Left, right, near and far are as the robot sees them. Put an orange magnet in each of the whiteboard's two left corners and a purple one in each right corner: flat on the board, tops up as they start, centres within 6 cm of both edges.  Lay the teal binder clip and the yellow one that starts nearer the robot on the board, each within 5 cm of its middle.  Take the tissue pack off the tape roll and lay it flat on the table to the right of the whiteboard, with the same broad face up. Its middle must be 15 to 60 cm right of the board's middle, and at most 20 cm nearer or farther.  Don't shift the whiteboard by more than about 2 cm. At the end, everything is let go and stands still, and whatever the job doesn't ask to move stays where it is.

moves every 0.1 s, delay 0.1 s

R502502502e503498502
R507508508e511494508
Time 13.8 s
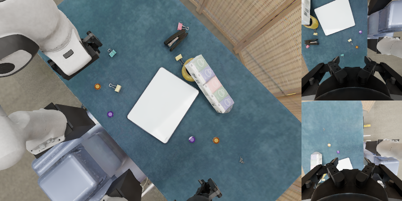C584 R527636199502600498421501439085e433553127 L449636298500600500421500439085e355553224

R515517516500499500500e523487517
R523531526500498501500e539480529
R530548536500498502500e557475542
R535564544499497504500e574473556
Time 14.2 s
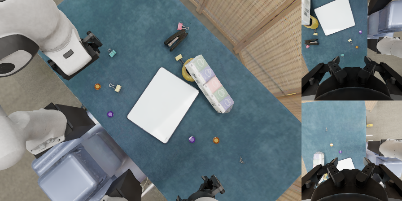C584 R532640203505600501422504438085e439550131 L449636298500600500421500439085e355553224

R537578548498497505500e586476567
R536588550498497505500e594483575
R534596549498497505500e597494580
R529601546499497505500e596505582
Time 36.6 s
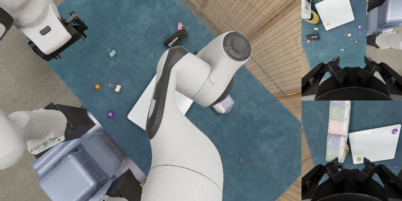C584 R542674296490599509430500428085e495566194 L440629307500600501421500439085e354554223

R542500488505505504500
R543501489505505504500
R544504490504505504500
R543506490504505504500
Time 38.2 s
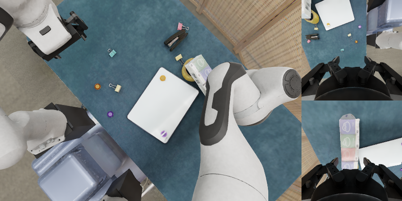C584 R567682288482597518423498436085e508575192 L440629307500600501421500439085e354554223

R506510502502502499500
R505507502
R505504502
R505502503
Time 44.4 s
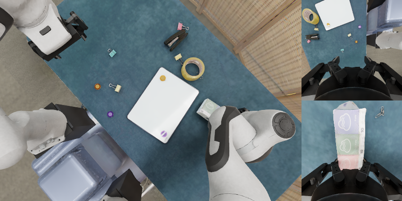C584 R586702247499600499444499417066e512573185 L440629307500600501421500439085e354554223

R505508502501496499490
R506504503501497500490
R506502503501497500490
R506498503502497499519
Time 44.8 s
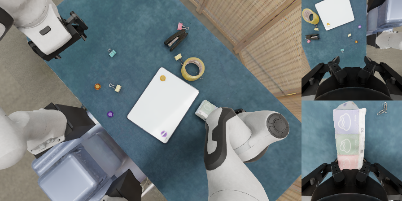C584 R585705247499600499444499417066e512574186 L440629307500600501421500439085e354554223

R507497504502497499519
R507495503502497499519
R506494503501497500515
R506475501501497500500
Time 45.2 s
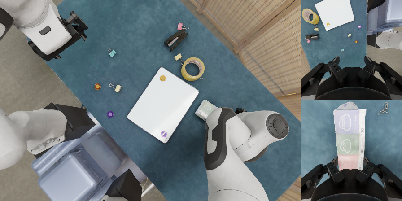C584 R586705247500600500444499417085e512573186 L440629307500600501421500439085e354554223

R506455500501497500500
R510438493501497500500
R513426484
R516427475
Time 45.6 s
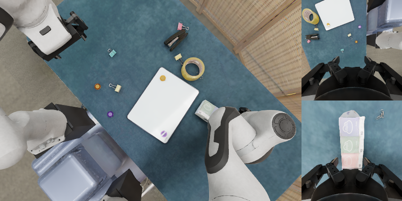C584 R587697247501600500445500417085e510571184 L440629307500600501421500439085e354554223

R517433469
R511455476501498502500
R504475485501498503500
R498490495501498503500
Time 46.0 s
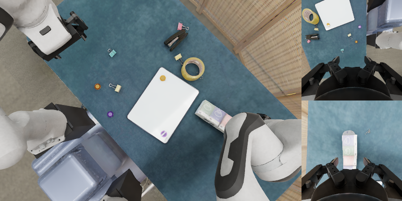C584 R594678239503600499445501417085e506563178 L440629307500600501421500439085e354554223

R494497500501497503500
R495498501502497503500
R495497502502497503500
R496496502502498503500
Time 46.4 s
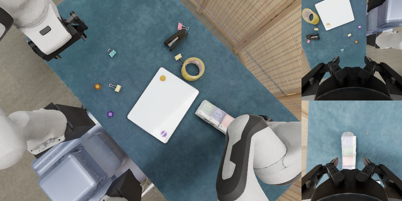C584 R593679239502600499446500416085e505563177 L440629307500600501421500439085e354554223

R497496501
R499495501
R501495500
R502496500
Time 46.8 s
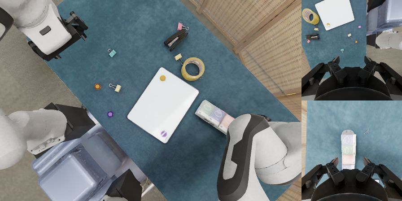C584 R592679239500600500447500415085e505563177 L440629307500600501421500439085e354554223

R502497500
hold
hold
hold
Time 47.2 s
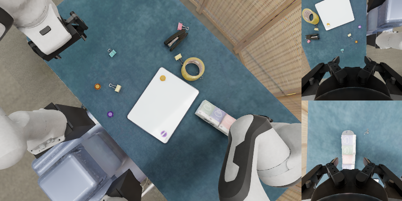C584 R592678239500600501447500415085e505562176 L440629307500600501421500439085e354554223

hold
L502503502e503498502
L508511509500499500500e511493508
L516524519500498500500e525486518
L525542531500496500500e541478531
L532562541500495501500e558473545
L533581548499495502500e573472557
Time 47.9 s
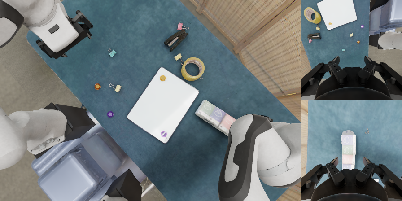C584 R592677239500600501447500415085e505562176 L444634311501600502422502437085e359551227

L530596550499494502500e583477568
L525607548499494502500e588485575
L519612543499494502500e587496580
L513613535499494502500e582507581
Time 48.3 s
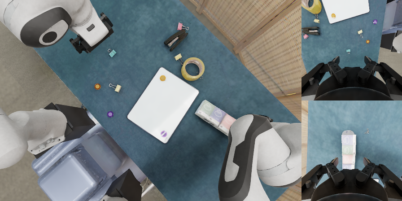C584 R592677239500600501447500415085e505562176 L453659323501600501426501433085e379545244

L507609527499494501500e574517578
L503599520499494500500e564524572
L500585514500495499500e552527563
L499567511500496499500e539525551
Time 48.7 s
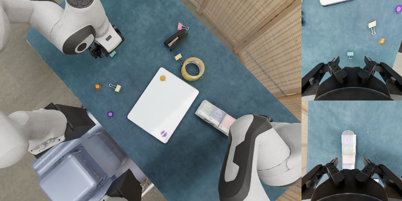C584 R592677239500600501447500415085e505562176 L454691330499600500430499428085e400548265

L500545508e525519536
L503524507e513512521
L505508506
L505500506
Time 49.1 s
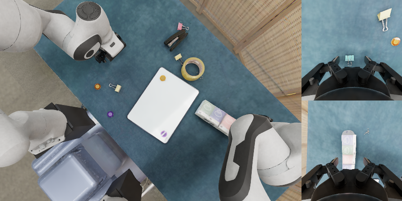C584 R592678239500600501447500415085e505563176 L453706330498600498432497426085e409554276

L504498505
L502498504
L502499503
L501499503
